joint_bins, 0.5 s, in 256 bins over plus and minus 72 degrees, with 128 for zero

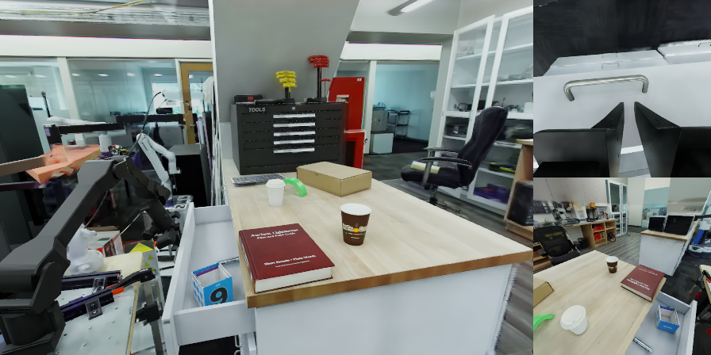R joints 69 155 112 -36 21 -101, 247 466 -80, 40 4 -92, 18 98 12, 12. Camera 246 -472 414, 35 90 -27, 93 -37 -3

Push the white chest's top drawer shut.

113 126 116 161 129 115 35
